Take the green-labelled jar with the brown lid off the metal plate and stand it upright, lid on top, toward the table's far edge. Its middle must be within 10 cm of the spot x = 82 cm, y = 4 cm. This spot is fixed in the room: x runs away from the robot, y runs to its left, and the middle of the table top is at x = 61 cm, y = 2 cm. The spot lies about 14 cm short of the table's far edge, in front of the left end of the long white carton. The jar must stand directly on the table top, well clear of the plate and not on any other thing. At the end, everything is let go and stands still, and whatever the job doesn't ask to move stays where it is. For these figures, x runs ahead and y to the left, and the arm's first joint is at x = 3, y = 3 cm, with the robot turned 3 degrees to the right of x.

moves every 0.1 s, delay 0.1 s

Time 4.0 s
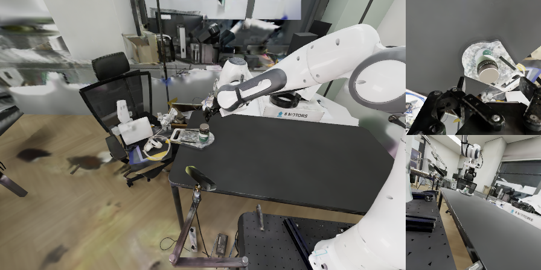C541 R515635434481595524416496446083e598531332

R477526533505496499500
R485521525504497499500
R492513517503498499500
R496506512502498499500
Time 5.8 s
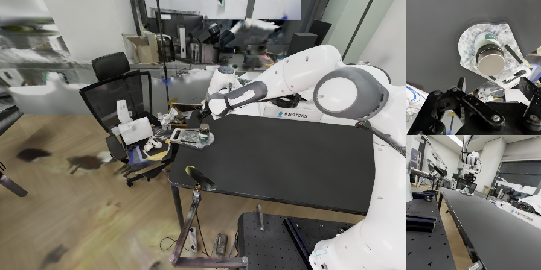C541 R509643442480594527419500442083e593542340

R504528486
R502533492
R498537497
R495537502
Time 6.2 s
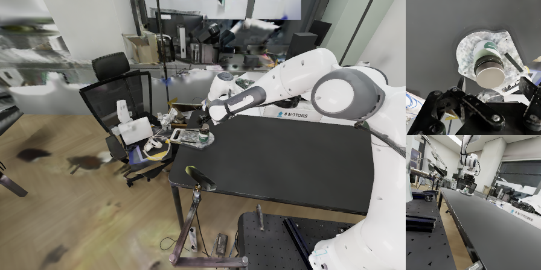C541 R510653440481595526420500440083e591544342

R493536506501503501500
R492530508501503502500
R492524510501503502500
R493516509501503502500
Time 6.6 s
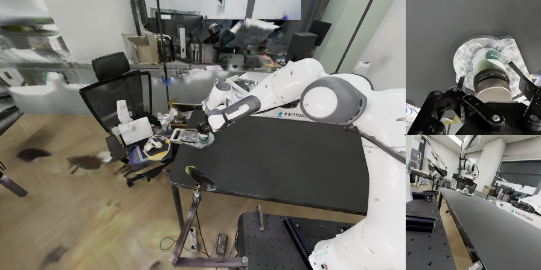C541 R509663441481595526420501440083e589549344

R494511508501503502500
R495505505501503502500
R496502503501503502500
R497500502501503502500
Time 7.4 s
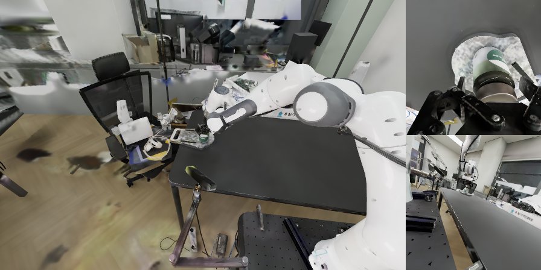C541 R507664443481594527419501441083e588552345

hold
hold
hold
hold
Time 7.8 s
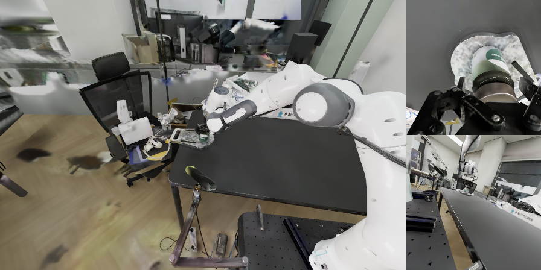C541 R507665443481594527418500442083e588552345

hold
hold
R500500500500500500460
R500500500500500500460
R500500500500500500460
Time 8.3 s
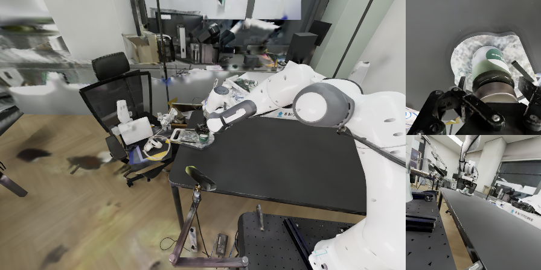C541 R507665443481594528418500442072e588552346

R500500500500500500460
R500500500500500500460
R501500500500500500460
R501500500500500500460
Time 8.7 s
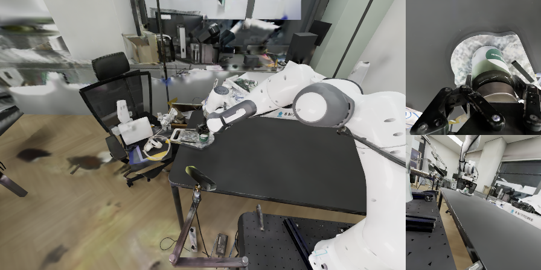C541 R507664443481594528418500442064e588552346

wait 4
R502494500
R504489500
R513480503
R523472506500502500490
R540467510500504500490
R554466510499507500490
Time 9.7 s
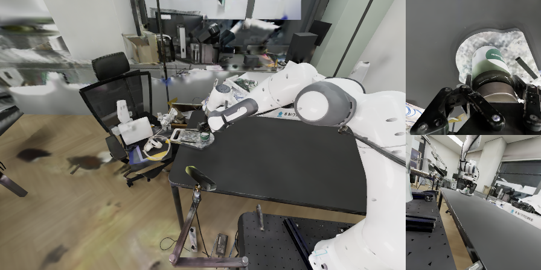C541 R511660447481593530417501445064e590550346

R568470508498509500490
R576474506497510500490
R579479505497511500490
R580482505497510500490
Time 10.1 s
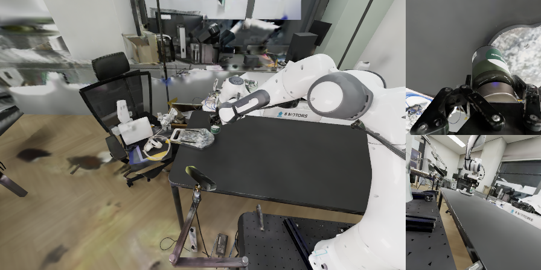C541 R532654455484593532411501455064e598545345

R579485505498510500490
R577487506498510500490
R576489507499510500490
R575490508499510501490
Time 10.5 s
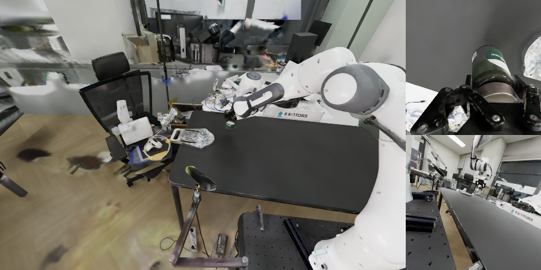C541 R556652461490594533406501467064e606541345

R574492508499510501490
R574494509499510502490
R573496510499509502490
R572497511499509502490
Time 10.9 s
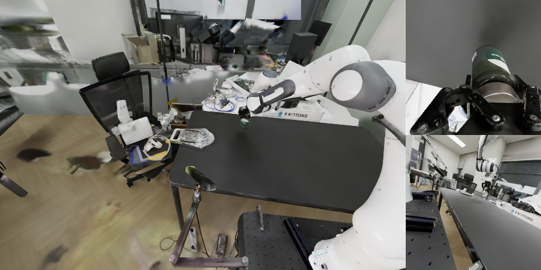C541 R583652468495594534402501481064e613540345

R571499513500509501490
R570502515500510501490
R568506518500510502490
R567510521500510502490
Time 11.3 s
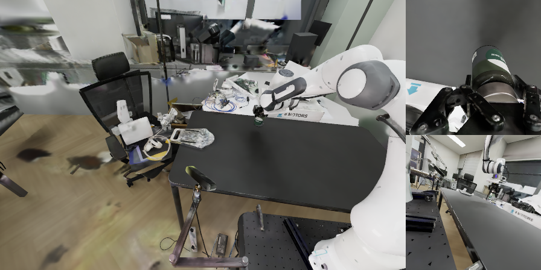C541 R604653472499594534400502493064e619541347

R562514523500509502490
R558517523500508502490
R545519520500505502490
R534520518500502502490
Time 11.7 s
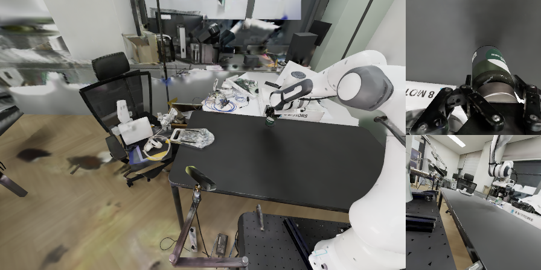C541 R624658477503594534400502504064e624546350

R519518514
R509516511
R502509508
R498503506501498502490
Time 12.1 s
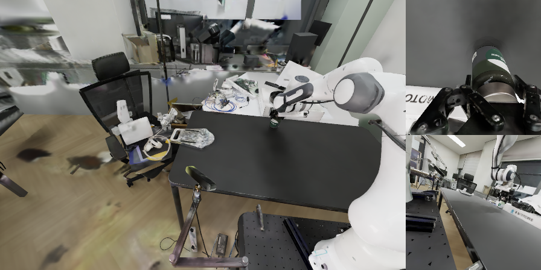C541 R630664479504594533400502506064e626551353

R497498505501498502490
R497496504
R497496503
R497497503
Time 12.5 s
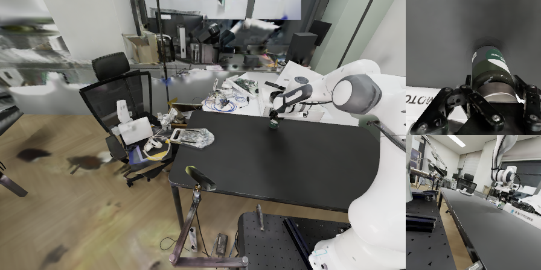C541 R630664480503594534400501505064e627552354

R498498502
R498499501
hold
hold
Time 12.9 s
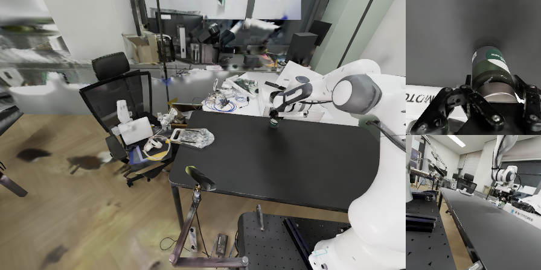C541 R630664481502594534400500504064e627552354

hold
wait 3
R501503500
R501506500
R500509500
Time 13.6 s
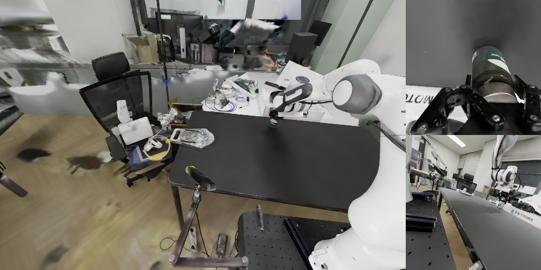C541 R630665480501594534400500504064e627553354

R500511500
R500511501
R500511502
R500508502
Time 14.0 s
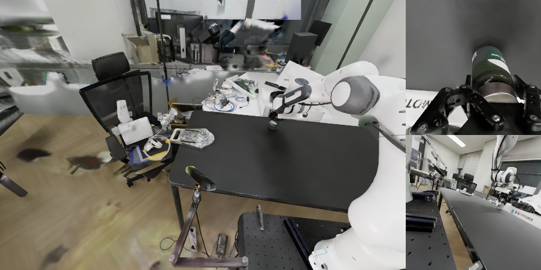C541 R630668480501594534400500504064e627554355

R500506503
R500503502
R500501502
hold
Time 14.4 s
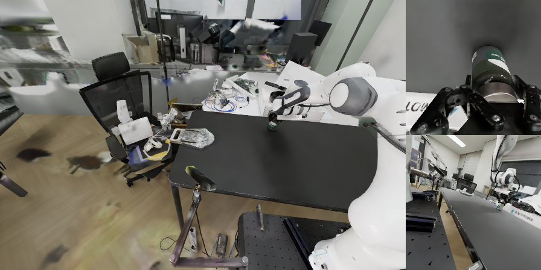C541 R630669480501594534400500504064e627555356

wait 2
R500500501500500500520
R500500500500500500520
R500499500500500500520
R500498499500500500514
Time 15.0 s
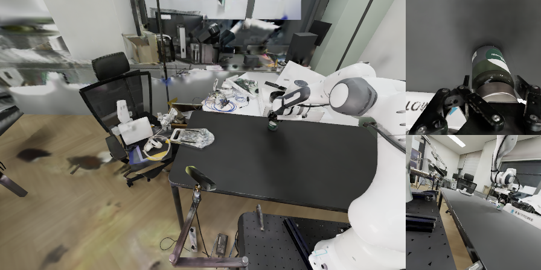C541 R630669481501594534400500504077e627555356

R500492496500500500506
R500486493
R499471487
R499458480
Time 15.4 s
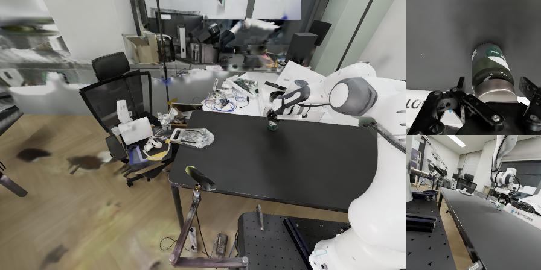C541 R630666482501593536400500504084e627552354

R499448473
R498445465497500500500
R498451462495500500500
R498460462494500500500
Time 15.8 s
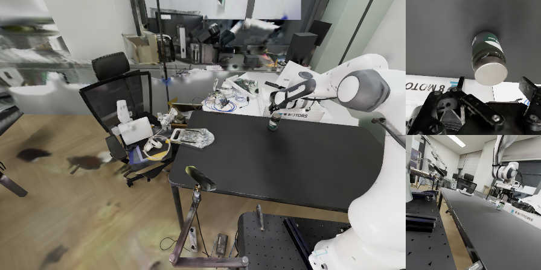C541 R630652481502592538400500504084e626546350

R499475466494500500500
R500488471495500501500
R500497476495500501500
R500501479496500501500
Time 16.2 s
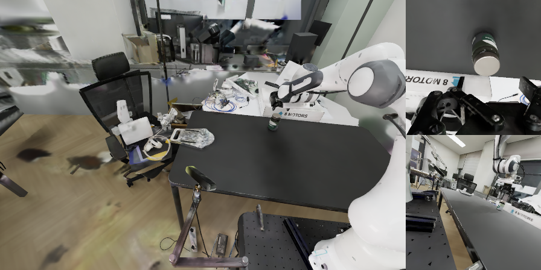C541 R629646477501593537400500504084e626540346

R500501481496500500500
R500499483496500500500
R500497485497500500500
R500496489
